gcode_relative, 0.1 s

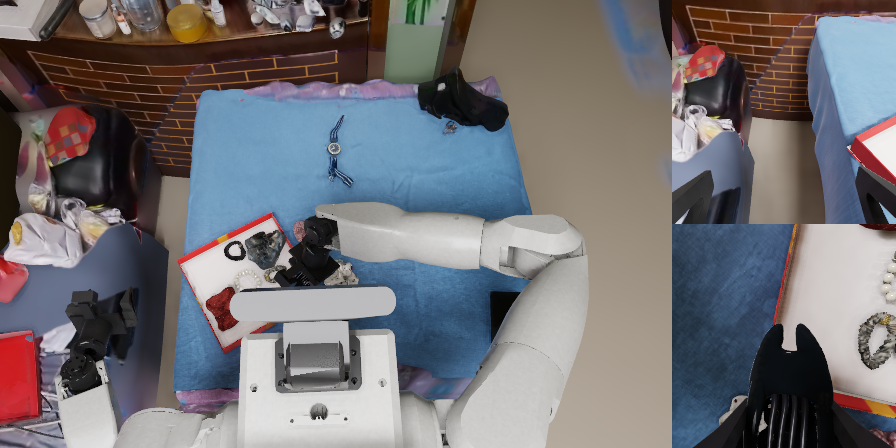R 410 39 107, -20 23 -95, 75 66 0, 43. L 382 482 160, 93 0 -37, 0 -100 0, 89. Camera -35 -30 1343, 43 0 -90, -5 -100 -2

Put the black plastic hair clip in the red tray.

T1 G91 G1 X-4.7 Y14.8 Z-1.6 A0.3 B0.2 C3.4 S37.5
